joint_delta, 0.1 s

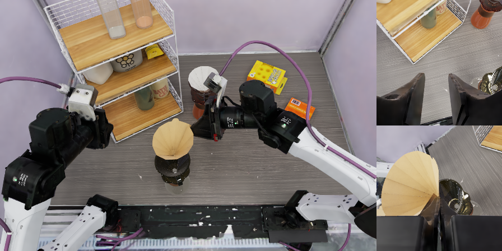R joints 46 66 64 -15 -32 22, 172 22 319, 17 95 -26, 81 -29 -52, 2. L joints -20 41 76 -62 -5 -2, 182 252 347, 86 -22 -46, -24 -97 0, 30. Camera -179 6 958, 50 3 -87, -1 -100 -4

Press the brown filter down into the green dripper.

R520505486539538516498 L493502499511491499499
